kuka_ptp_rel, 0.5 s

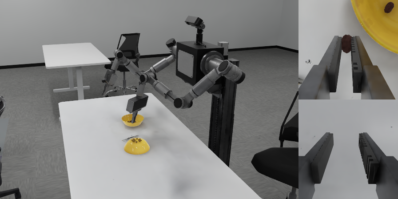R joints 145 -76 -89 -82 12 113 -3, 547 -388 153, 42 0 -91, -1 -100 0, 24. L joints -124 -118 147 -71 -12 97 -11, 432 -32 69, 17 -18 -97, -81 -59 -3, 9. Camera 940 1680 869, -32 -88 -34, -94 34 0

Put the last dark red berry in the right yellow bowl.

R: GRIP(25.1)
L: PTP_REL {A1 1.65, A2 -6.04, A3 6.45, A4 4.22, A5 2.34, A6 -6.82, A7 0.02}
L: GRIP(5.0)
